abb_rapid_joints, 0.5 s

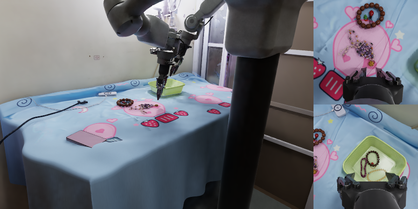R joints 37 53 -111 87 118 -24 7, 549 -171 116, 26 23 -94, 51 -86 -7, 89. L joints 9 -66 57 -86 -138 -11 -79, 426 46 51, 14 9 -99, 57 -82 0, 28. Camera -330 730 391, 70 -62 -35, -66 -75 0
T_ROB_R: MoveAbsJ [37.0,53.3,-111.3,86.6,117.6,-23.8,7.0], vmax, fine, tool0;
T_ROB_R: g_MoveTo 88.6;
T_ROB_L: MoveAbsJ [8.5,-65.9,57.1,-86.1,-138.0,-11.0,-78.6], vmax, fine, tool0;
T_ROB_L: g_MoveTo 27.6;

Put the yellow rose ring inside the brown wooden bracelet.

T_ROB_R: MoveAbsJ [39.7,51.9,-115.1,88.4,117.2,-22.4,5.3], vmax, fine, tool0;
T_ROB_R: g_MoveTo 89.4;
T_ROB_L: MoveAbsJ [5.4,-65.7,61.4,-86.0,-141.0,-12.7,-76.5], vmax, fine, tool0;
T_ROB_L: g_MoveTo 29.0;
